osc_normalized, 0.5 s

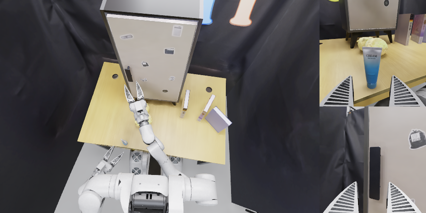R 543 155 501, 93 37 6, 37 -93 0, 61. L 203 285 86, 83 -47 -32, -49 -87 1, 77. Camera 51 -27 1420, 37 0 -93, 4 -100 1

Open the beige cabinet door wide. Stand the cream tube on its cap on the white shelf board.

[0.002, -0.001, 0.009, 0.000, 0.000, 0.000, -0.03, -0.001, 0.001, 0.000, 0.001, 0.001, 0.000, -0.30]
